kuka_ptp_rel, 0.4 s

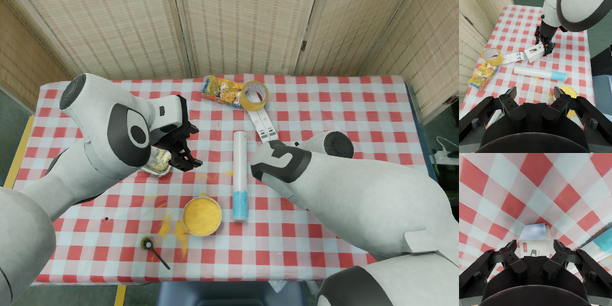R joints 9 22 -1 -137 43 169 65, 529 -206 36, 21 15 -97, -59 81 0, 85. L joints -13 1 0 -132 -42 136 54, 520 56 226, 8 -49 -87, -99 -14 -1, 85. Camera 231 -42 878, 38 2 -92, 0 -100 -2

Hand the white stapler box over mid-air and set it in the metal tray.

R: PTP_REL {A1 0.06, A2 -0.14, A3 -0.10, A4 -0.11, A5 0.13, A6 -0.11, A7 -0.44}
R: GRIP(41.4)
